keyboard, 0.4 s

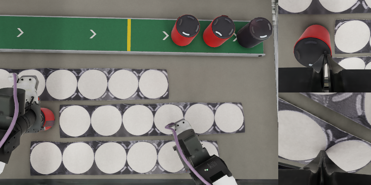R 202 862 -138, -5 99 14, 90 -2 44, 0. L -284 758 -4, 0 94 34, 100 0 1, 5. Camera 878, 3 99 10, 100 -3 0

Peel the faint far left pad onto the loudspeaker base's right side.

R> r3 L> f1 s1 x5
